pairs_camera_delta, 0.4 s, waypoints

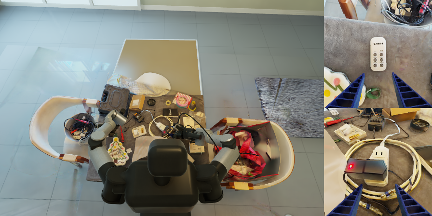R 66 180 1443, -76 -9 64, 45 -79 42, 63. L -430 201 1439, -48 48 73, -14 -87 48, 55. Camera 1401, -1 -47 -88

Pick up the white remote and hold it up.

R: position x=+2 y=-19 z=-41 rotation rx=-4.5 ry=+2.4 rz=+3.5 grip=+1 | L: position x=-21 y=+17 z=+26 rotation rx=+0.0 ry=-0.2 rz=+0.0 grip=+1
